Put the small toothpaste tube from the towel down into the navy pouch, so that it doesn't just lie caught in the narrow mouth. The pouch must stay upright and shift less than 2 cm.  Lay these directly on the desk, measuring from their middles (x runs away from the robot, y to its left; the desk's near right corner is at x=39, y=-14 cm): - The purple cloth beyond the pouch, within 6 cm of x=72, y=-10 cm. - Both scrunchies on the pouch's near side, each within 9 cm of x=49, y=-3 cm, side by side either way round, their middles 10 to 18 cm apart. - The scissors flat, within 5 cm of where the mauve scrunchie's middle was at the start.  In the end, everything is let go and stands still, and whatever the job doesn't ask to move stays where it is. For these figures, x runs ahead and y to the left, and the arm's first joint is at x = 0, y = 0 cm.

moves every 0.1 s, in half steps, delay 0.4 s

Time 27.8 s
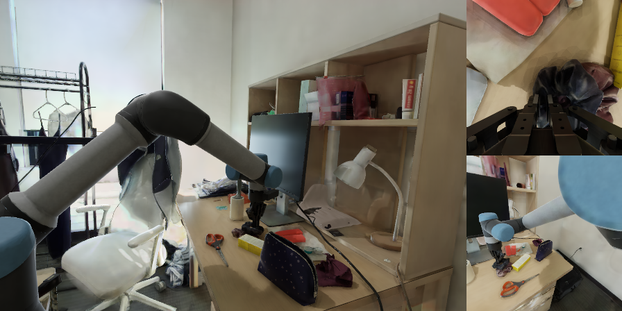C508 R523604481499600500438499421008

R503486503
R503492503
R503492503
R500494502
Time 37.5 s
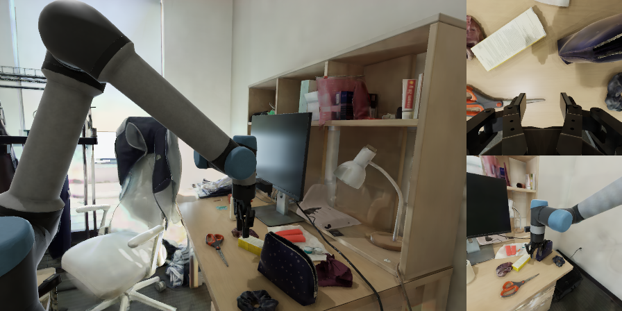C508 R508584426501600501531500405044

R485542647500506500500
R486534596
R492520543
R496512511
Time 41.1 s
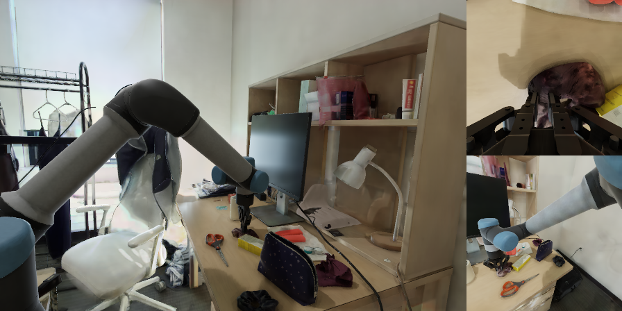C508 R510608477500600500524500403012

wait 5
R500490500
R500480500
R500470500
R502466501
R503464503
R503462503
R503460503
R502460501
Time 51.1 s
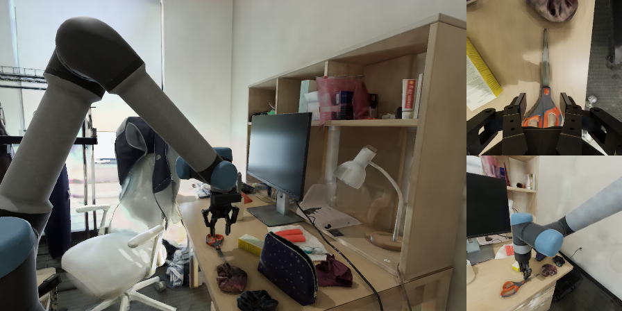C508 R487595442500600500406500465043

R498506500
R500504500
R498504500
hold
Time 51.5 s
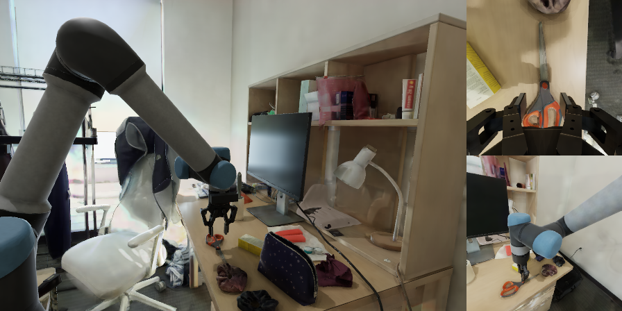C508 R486596443500600500405500468043

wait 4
R500512500
R501522498
R500530498
R500530498
R500530498
R500530498
R497530497
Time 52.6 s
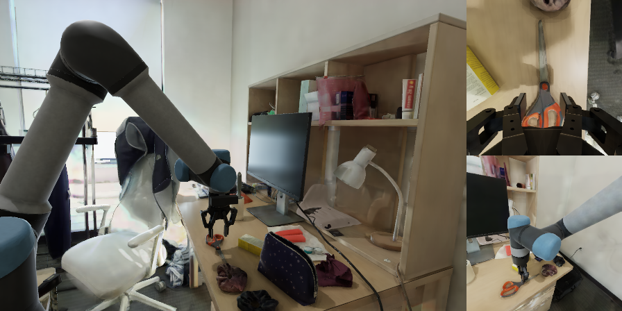C508 R486598443500600500405500468043

R497530497
R497520497
R500516498
R500516498
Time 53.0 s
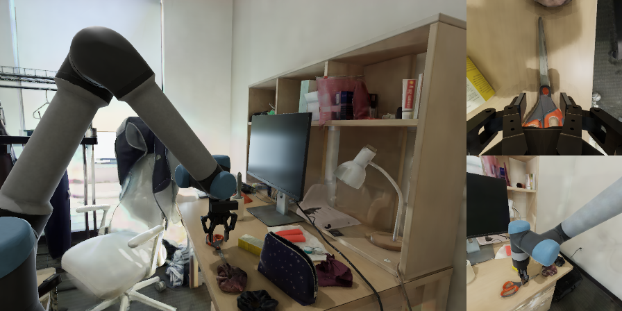C508 R486603444500600500405500468043

R500516498
R498512499
R497504497
R497504497
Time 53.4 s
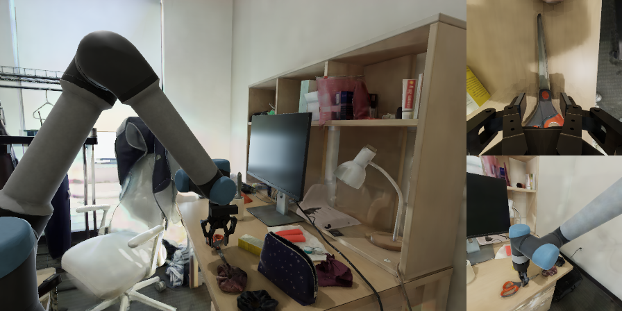C508 R486607443500600500405500468043

R499502496498500500460
R500500498500500500460
R500500498500500500460
R500500500500500500472
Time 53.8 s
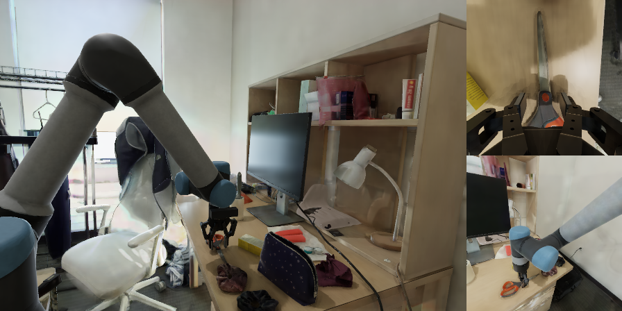C508 R486608443500600500405500468043

R500500500500500500472
R500500500500500500472
hold
hold
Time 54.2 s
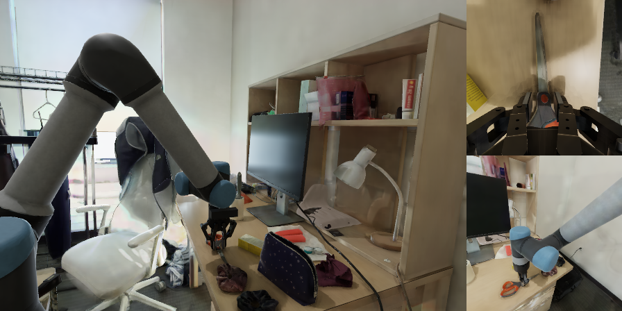C508 R486608443500600500405500468027

hold
hold
hold
hold
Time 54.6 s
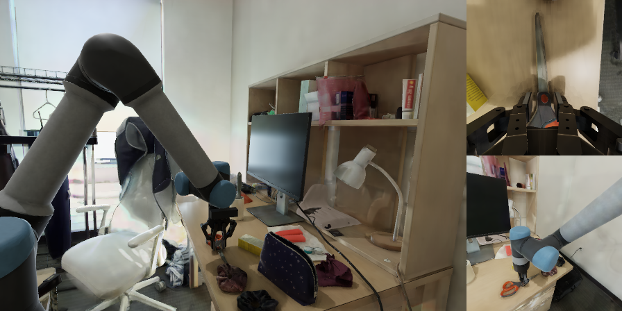C508 R486608443500600500405500468027

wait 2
R500488500
R500476500
R500466500
R502464501
R503462503
R505460503
R505472503
R505484503
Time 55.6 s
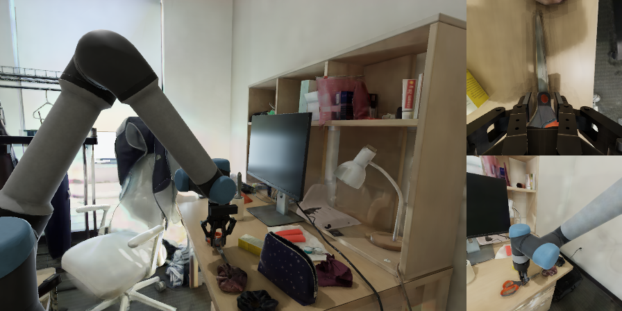C508 R485605443500600500405500468027

R503494503
R503494503
R503494503
R502496501
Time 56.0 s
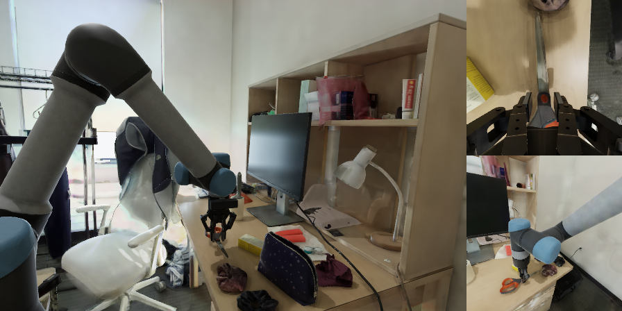C508 R485601443500600500405499468027

hold
hold
hold
hold
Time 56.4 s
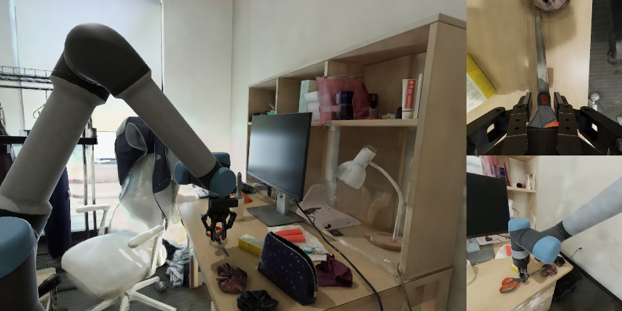C508 R486600443500600500405500468027

R506498507500496500490
R523492527500484500490
R545486553498468500490
R563480576498454500490
R570478588499446502490
R571478590500442502490
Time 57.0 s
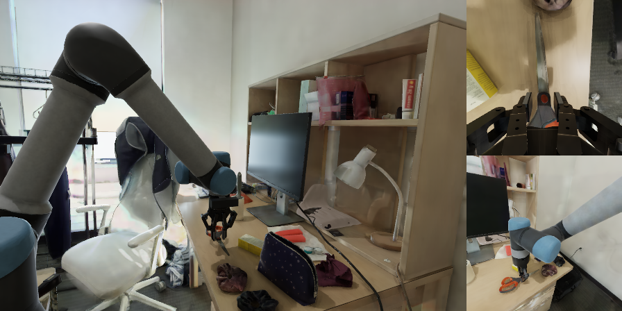C508 R486599444500600500406501467027

R561482584500446502490
R547486567500456500490
R529494545498472500490
R511502520498486500490
